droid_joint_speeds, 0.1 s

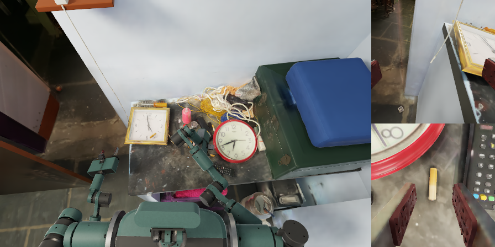R joints 158 -135 80 36 -30 -126 -47, 419 -167 72, -8 -44 -89, -98 19 0, 29. L joints -59 -97 107 -141 22 35 -25, 412 407 81, 95 -2 -32, 8 -95 30, 86. Camera 47 -48 1179, 45 2 -89, 2 -100 -1

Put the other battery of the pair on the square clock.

[0.00, 0.02, 0.04, 0.02, 0.02, 0.02, 0.03, 0.65, 0.00, 0.00, 0.00, 0.00, 0.00, 0.00, 0.00, 0.00]
